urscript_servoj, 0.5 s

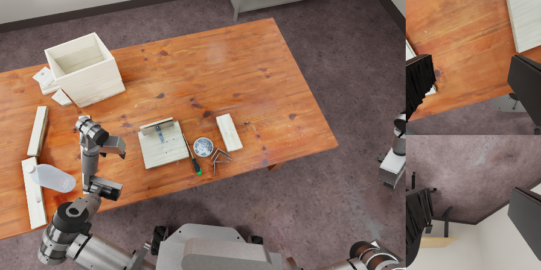R joints 36 13 2 -99 94 134 -12, 303 -560 384, -17 -49 -85, 83 -54 15, 72. L joints 38 82 -99 -111 -24 148 -31, 343 449 157, -1 0 -100, 1 -100 0, 72. Camera 52 52 1172, 38 3 -92, 10 -100 1
servoj([0.6283, 0.2312, 0.0382, -1.7337, 1.6468, 2.3309, -0.2075]) # right
rq_move(0) # right
servoj([0.6633, 1.4286, -1.7354, -1.9451, -0.4175, 2.5865, -0.5469]) # left
rq_move(1) # left

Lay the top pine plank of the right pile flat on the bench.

servoj([0.4552, 0.5067, 0.2799, -1.6187, 1.3431, 2.1403, -0.1441]) # right
